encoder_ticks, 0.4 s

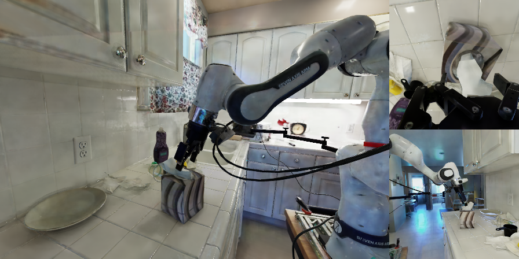R joints -6 -7 13 -128 -10 139 30, 576 59 170, 31 -11 -95, 27 96 -2, 84. Camera 434 567 383, 22 -96 -16, -97 -22 3
1983,1971,2201,590,1934,3625,2386,84

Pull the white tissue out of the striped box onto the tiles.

1979,1996,2197,581,1929,3677,2389,84
